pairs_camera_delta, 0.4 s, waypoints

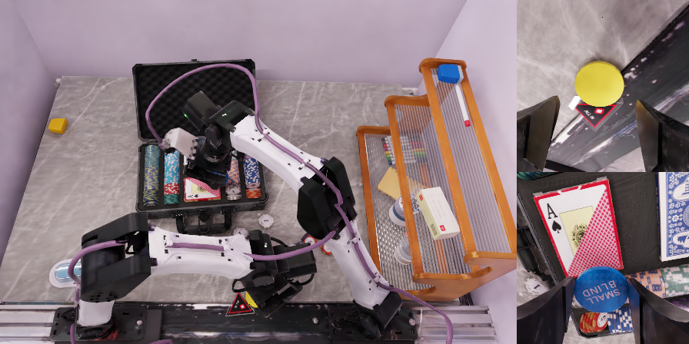R -110 10 987, -39 44 81, 9 -85 51, 49. L -3 276 901, 10 41 90, 59 71 -39, 73. Camera 953, 5 -52 -86

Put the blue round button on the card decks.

R: position x=-6 y=+6 z=-2 rotation rx=-0.1 ry=-1.5 rz=-0.3 grip=-15 | L: position x=-1 y=+0 z=-1 rotation rx=-0.4 ry=+0.3 rz=+0.3 grip=-1
